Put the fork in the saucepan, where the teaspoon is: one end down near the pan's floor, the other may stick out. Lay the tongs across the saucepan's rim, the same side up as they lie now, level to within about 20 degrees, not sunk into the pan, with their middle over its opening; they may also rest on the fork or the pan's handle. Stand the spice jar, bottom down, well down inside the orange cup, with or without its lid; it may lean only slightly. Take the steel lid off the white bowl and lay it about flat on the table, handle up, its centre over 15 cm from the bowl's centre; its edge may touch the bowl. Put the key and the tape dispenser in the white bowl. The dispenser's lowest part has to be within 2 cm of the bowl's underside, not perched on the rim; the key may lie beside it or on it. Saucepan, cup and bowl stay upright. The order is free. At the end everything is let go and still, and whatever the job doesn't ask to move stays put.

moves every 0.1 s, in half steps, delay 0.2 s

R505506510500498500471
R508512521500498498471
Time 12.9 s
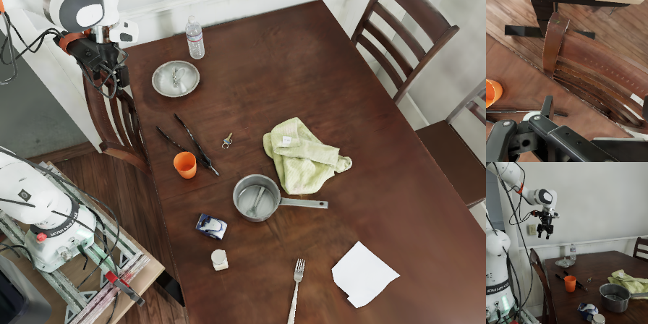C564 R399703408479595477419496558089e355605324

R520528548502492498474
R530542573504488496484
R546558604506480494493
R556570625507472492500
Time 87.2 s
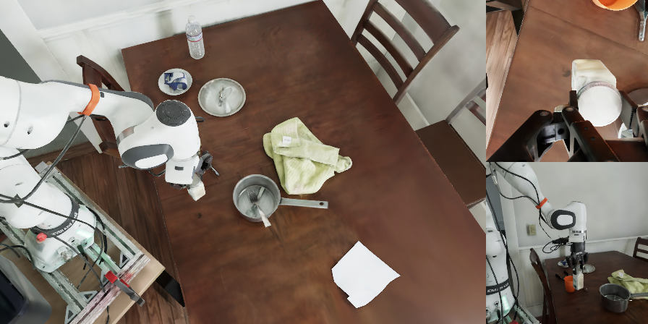C564 R460736352499600499574501567044e367606319

R444482620500476498490
R454500601500482500490
R469516564502492500490
R483528537
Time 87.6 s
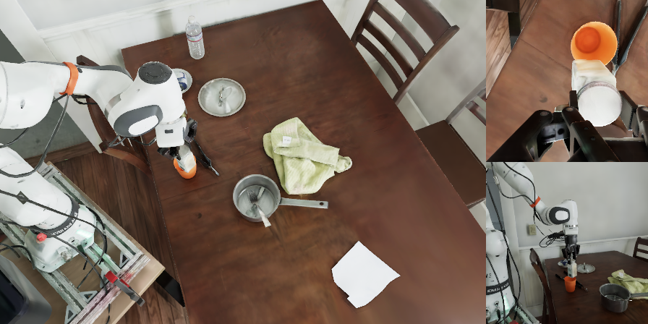C564 R451731373501600499561500580044e364606318

R493526517
R499522514
R501514514
R501508516
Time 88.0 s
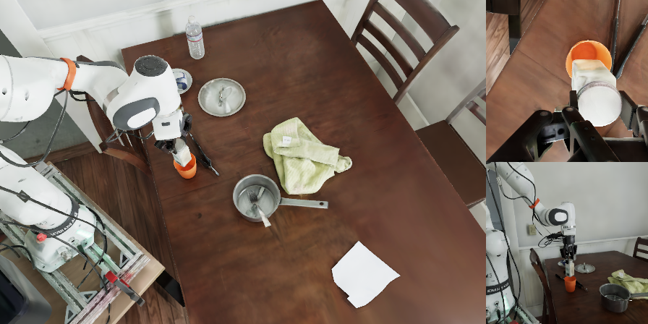C564 R448734377500600498558501582044e365605320

R501506516
R501506516
R499506514
R499504510
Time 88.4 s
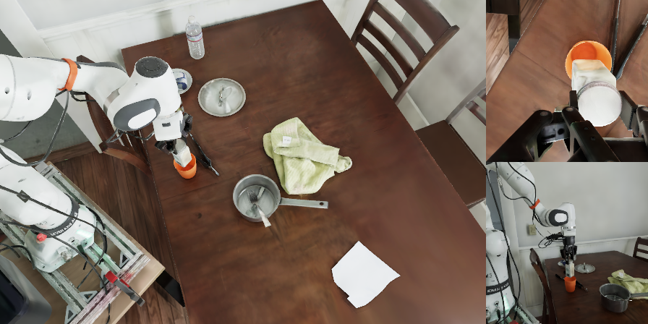C564 R448734378500600499558501581044e366605321

R500504506
hold
hold
hold
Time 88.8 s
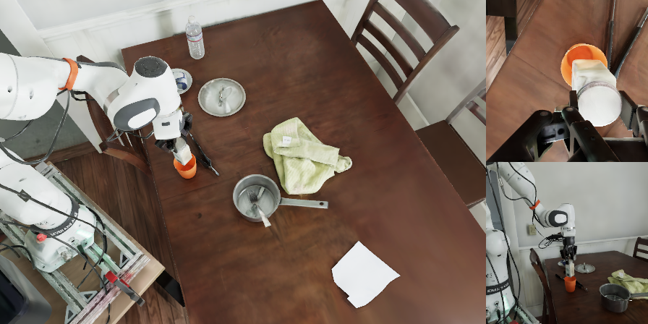C564 R448735379501600500559500581044e366605321

hold
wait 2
R498524502
R496550502
R496570502
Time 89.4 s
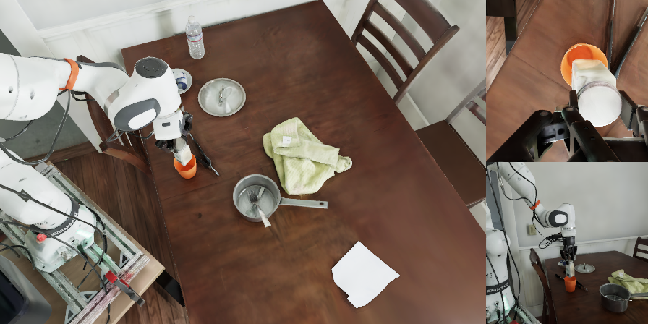C564 R448735379501600500559499581044e367605322

R496576498498496502490
R500570496
R502558496498494502490
R504544496
